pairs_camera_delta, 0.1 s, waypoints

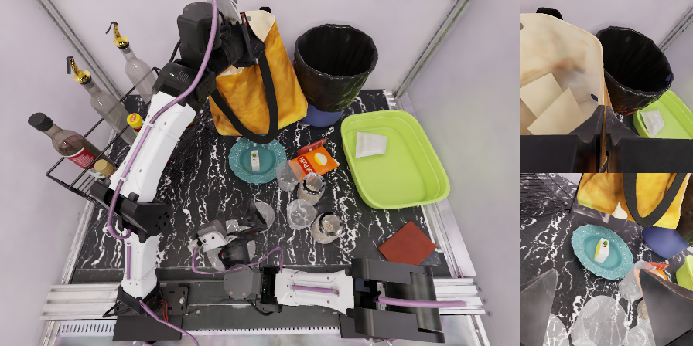R -63 89 607, -22 -89 40, 87 -37 -33, 85. L 0 -307 571, 54 -69 48, 81 26 -53, 3. Camera 780, -2 -43 -90

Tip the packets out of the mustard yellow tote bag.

R: position x=+0 y=+0 z=+1 rotation rx=+0.0 ry=+0.2 rz=+0.2 grip=+1 | L: position x=+11 y=-13 z=+21 rotation rx=+2.5 ry=+2.7 rz=+2.5 grip=-3
